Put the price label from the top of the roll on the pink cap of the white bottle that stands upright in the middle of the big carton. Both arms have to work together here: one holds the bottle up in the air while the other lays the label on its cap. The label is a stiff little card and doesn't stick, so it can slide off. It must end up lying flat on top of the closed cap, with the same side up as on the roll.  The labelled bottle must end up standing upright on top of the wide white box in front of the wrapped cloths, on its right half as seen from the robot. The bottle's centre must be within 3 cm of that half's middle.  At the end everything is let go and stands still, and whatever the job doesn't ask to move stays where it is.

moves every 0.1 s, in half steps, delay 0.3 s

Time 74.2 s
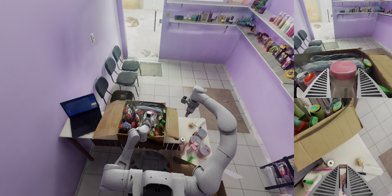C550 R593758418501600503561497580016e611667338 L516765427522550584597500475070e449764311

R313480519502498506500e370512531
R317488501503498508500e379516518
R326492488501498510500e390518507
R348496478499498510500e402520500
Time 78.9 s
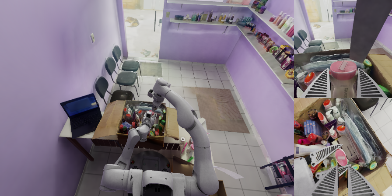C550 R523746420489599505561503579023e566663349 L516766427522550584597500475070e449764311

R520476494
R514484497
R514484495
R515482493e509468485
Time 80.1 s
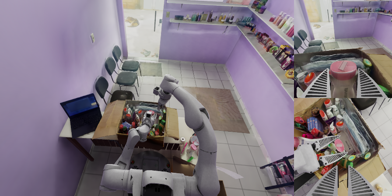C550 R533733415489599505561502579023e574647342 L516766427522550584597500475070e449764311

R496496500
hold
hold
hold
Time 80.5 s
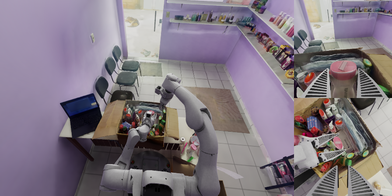C550 R536731415490599505561502579023e575644340 L516766427522550584597500475070e449764311

hold
L511506511
L520510520
L528518528
L531520536
L520514522
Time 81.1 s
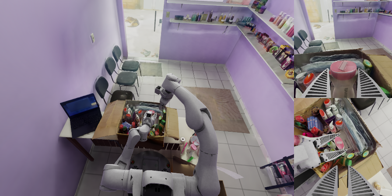C550 R536731415490599505561502580023e575644340 L518766428522550584597500475070e449764312

L516514519e513498509
L520520518e513498509
L523520514
L511520509
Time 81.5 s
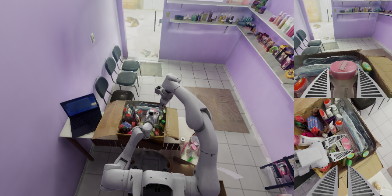C550 R536731415490599505560502580023e575644340 L522769434522549584597500475070e450762316

L502522502
L502524498
L502524498
L502518498
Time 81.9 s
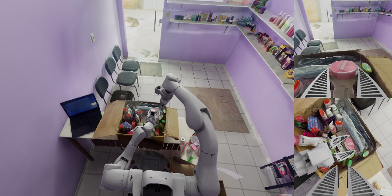C550 R536731415490599505560502580023e575644340 L525772436522549584597500475070e451762317

L500516498
L502518496
L502516496
L502516496
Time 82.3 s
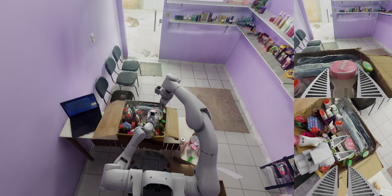C550 R536731415490599505560502580023e575644340 L525774437522549584597500475070e449762317

L502518498
L502516496e505504492
L502512496e507504493
L502510496
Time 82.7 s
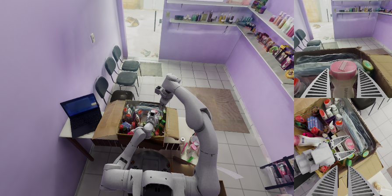C550 R536731415490599505560502580023e575644340 L525775437522549584597500475070e449762316

L500508496
L500508496
L500508498
L500504498
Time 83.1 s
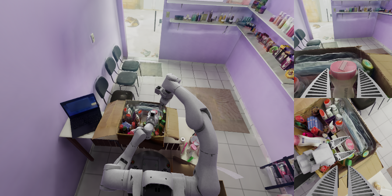C550 R536731415490599505560502580023e575644340 L525776437522549584597500475070e449762315

L500504498
hold
hold
hold
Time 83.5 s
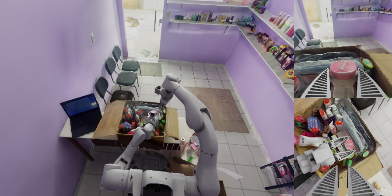C550 R536731415490599505560502580023e575644340 L525777436522550584597500475070e449763315

L500500500498500500526
L500500500500500500526
L500500500500500500515
hold
hold
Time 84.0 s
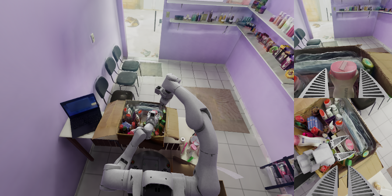C550 R536731415490599505560502580023e575644340 L525777436522550584597500475086e450763315

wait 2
L497488484
L491474469
L488454447
L484442431
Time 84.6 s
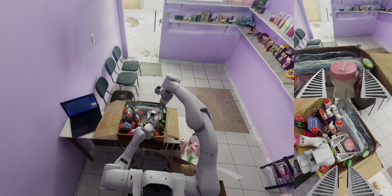C550 R536731415490599505560502580023e575644340 L525777436522550584597500475094e450763315

L489452443
L493468458
L496484478
L492494497
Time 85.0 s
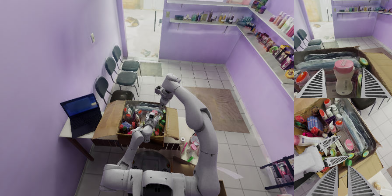C550 R536731415490599505560502580023e575644340 L522768425521550584597500475094e453765310

L496498500
hold
hold
hold
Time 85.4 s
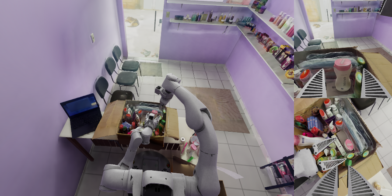C550 R536731415490599505560502580023e575644340 L522765421522550584597500475094e454766309

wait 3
R518500505502500498500e508498497
R569506514503502494500e534492493
R634514521505504490500e565488485
R684526515505506488500e596486474
R710544497503506490500e617490460
R710564471502502494500e632498447
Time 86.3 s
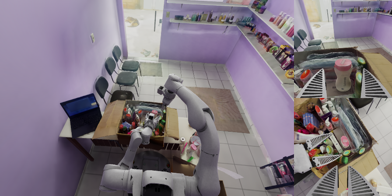C550 R546732417493600507561499579023e580643338 L521765421522550584597500475094e454766309

R686584445e635512435
R642602422499496508500e630524425
R591610410497494514500e616536422
R539606411499492518500e598544426
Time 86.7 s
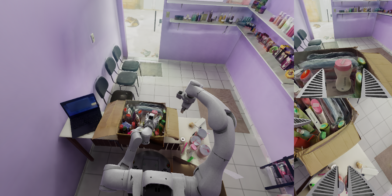C550 R588744414502600509562492578023e602642330 L521765421522550584597500475094e454766309

R501592418500490520500e579546433
R479568436502492520500e558540447
R477538464501496514500e533526467
R487512489500498506500e513512487
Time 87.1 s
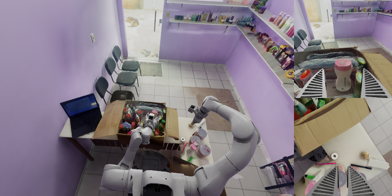C550 R606766396493599508559498581023e624648316 L521765421522550584597500475094e454766309

hold
hold
hold
hold
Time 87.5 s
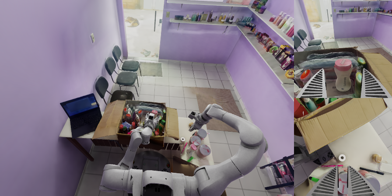C550 R603773390485599508557502582023e631653310 L521765421522550584597500475094e454766309

hold
hold
R500512500500500500531
R498524500500500500531
R498530498500500498516e514538505
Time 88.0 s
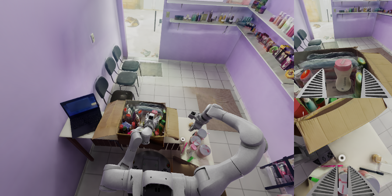C550 R603773390485599508557502582023e631653310 L521765421522550584597500475094e454766309

R498532498e518546503
R503538490
R501536492
R502530496
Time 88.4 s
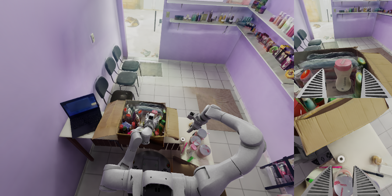C550 R602777391486599509556501583053e632657311 L521765421522550584597500475094e454766309

R498528498e507532507
R498530500e507534507
R503538492496502498500
R502534496
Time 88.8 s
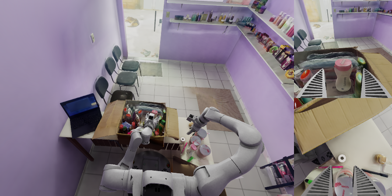C550 R602783390486599508556501583053e634662312 L521765421522550584597500475094e454766309

R502530498
R500530498e504526506
R498528500e504526506
R505532494
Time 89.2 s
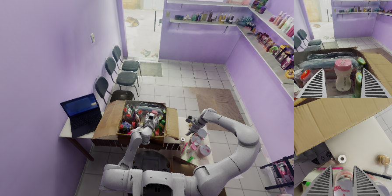C550 R602789390487599507556502583053e634667313 L521765421522550584597500475094e454766309

R506530498498500498500
R502530502
R502530504
R502530502500502498500
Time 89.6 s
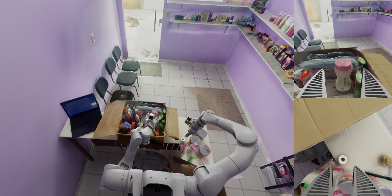C550 R601795389487599506556502583053e635671315 L521765421522550584597500475094e454766309

R500530502
R500528498
R500528498
R498530500498500498500
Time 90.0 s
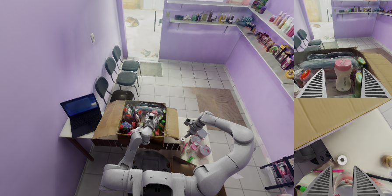C550 R601801390488599506556502583053e634673317 L521765421522550584597500475094e454766309

R498530500
R500532500
R500530500
R500528500
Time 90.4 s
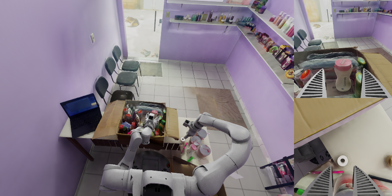C550 R601806389489599506556502583053e633676319 L521765421522550584597500475094e454766309

R500526500
R500518502
R498516502
R498516502
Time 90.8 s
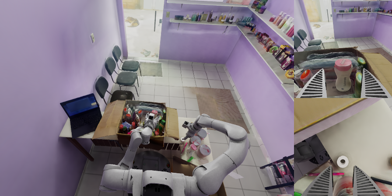C550 R601812389489599505556502583053e633679321 L521765421522550584597500475094e454766309

R500518500
R500516502
R500514502500502498500
R500512502
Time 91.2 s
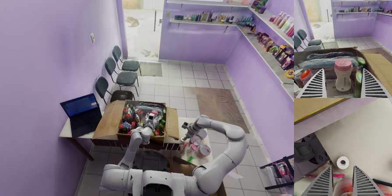C550 R601816389489599505556502583053e632681322 L521765421522550584597500475094e454766309

R502512500
R504512500
R502510500
R500508502
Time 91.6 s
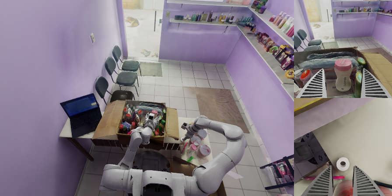C550 R600818389490599505556502583053e632682323 L521765421522550584597500475094e454766309

R500508504
R500506502
R500506502
R500506502
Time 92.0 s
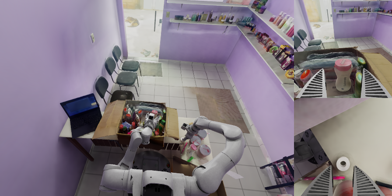C550 R601820389490599505557502582053e631683323 L521765421522550584597500475094e454766309

R500506502
R500504502
R500504504
R500504504
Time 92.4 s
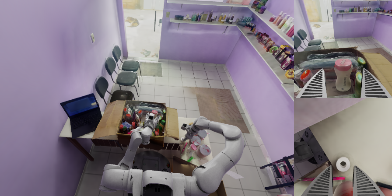C550 R601822389490599505557502582053e631684324 L521765421522550584597500475094e454766309

R500506502
R500506502
R500504502
R500504504
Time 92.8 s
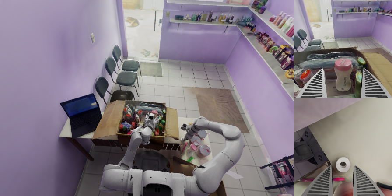C550 R601823389490599505557502582053e631685324 L521765421522550584597500475094e454766309

R500504504
hold
hold
hold
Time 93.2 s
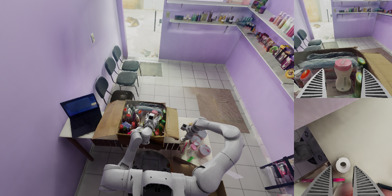C550 R601824389490599505557502582053e631685324 L521765421522550584597500475094e454766309

hold
hold
hold
hold
R500504500498500498500
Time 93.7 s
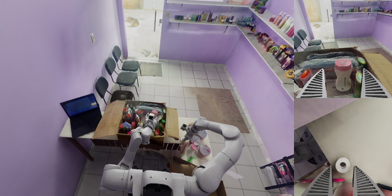C550 R601824389490599505557502582053e631685324 L521765421522550584597500475094e454766309

R498508500
R500510496
R504510496
R504508498
R500506500
R500506500
